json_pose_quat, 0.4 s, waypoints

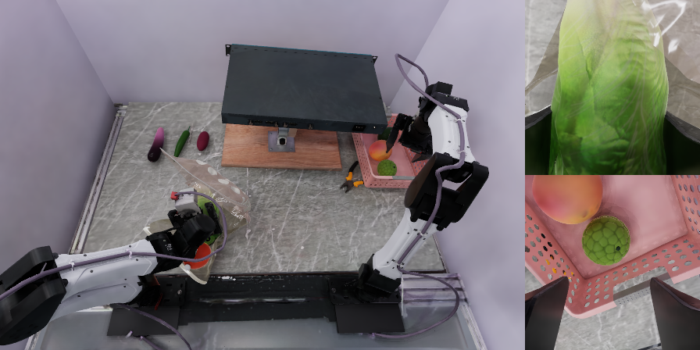R 389 -462 144, 29 -15 -95, -47 -88 0, 77. L 211 166 38, 84 -3 -54, 11 -97 23, 79. Camera -122 8 855, 52 -3 -86, -2 -100 2
{"right": {"position": [0.389, -0.462, 0.144], "rotation": [0.039, 0.957, -0.241, 0.160], "gripper": 0.077}, "left": {"position": [0.211, 0.166, 0.038], "rotation": [0.074, 0.872, 0.105, 0.472], "gripper": 0.079}}

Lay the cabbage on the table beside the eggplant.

{"right": {"rotation": [0.039, 0.956, -0.241, 0.160], "gripper": 0.078}, "left": {"position": [0.218, 0.167, 0.037], "rotation": [0.065, 0.878, 0.088, 0.467], "gripper": 0.038}}
